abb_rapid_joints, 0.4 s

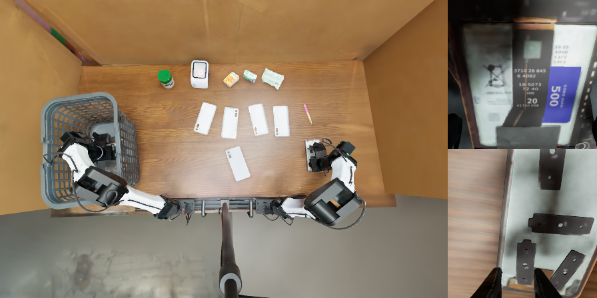R joints -44 101 57 -48 -2 -55, 208 -445 34, 1 2 -100, 17 -98 -1, 24. L joints 53 122 94 -64 0 44, 247 563 62, -2 -2 -100, 10 -100 2, 95. Camera 141 1 1019, 15 0 -99, 0 -100 0
T_ROB_R: MoveAbsJ [-43.9,100.9,57.0,-48.4,-1.7,-54.6], vmax, fine, tool0;
T_ROB_R: g_MoveTo 23.7;
T_ROB_L: MoveAbsJ [52.8,122.3,94.2,-63.6,-0.1,44.5], vmax, fine, tool0;
T_ROB_L: g_MoveTo 94.9;

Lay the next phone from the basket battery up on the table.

T_ROB_R: MoveAbsJ [-44.6,101.2,57.8,-48.0,-1.9,-55.7], vmax, fine, tool0;
T_ROB_R: g_MoveTo 23.8;
T_ROB_L: g_MoveTo 95.2;
